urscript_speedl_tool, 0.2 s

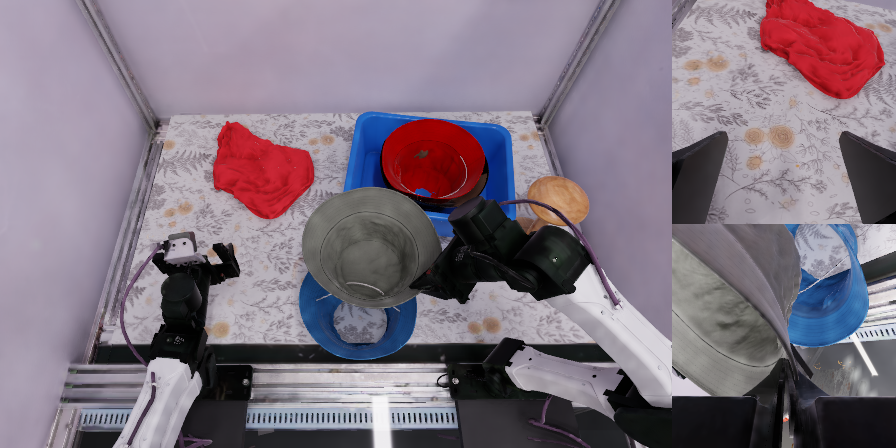R 133 707 302, -42 84 33, 67 54 -52, 1. L -293 848 444, -7 14 99, 98 -15 9, 92. Camera 976, -1 86 51, 100 2 0

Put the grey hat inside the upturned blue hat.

speedl(in_tool([-0.041, 0.012, 0.000, 0.00, -0.09, -0.15]), a=5) # right
rq_move(255) # right
speedl(in_tool([0.000, 0.000, 0.000, 0.00, 0.00, 0.00]), a=5) # left
rq_move(0) # left
